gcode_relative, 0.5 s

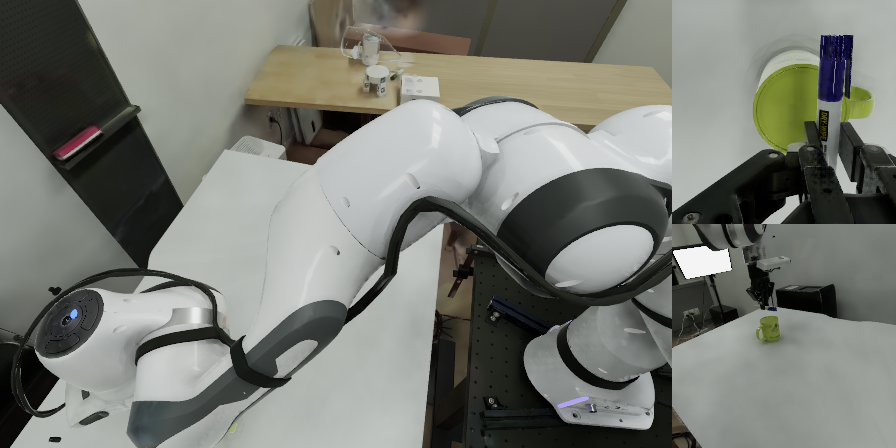R 660 256 162, 0 -1 -100, -100 -1 1, 15. Camera 373 317 830, 17 -60 -78, -96 -27 0

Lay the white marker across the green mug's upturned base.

G91 G1 X0.7 Y0.5 Z-0.3 A0.0 B0.0 C0.0 S0.0
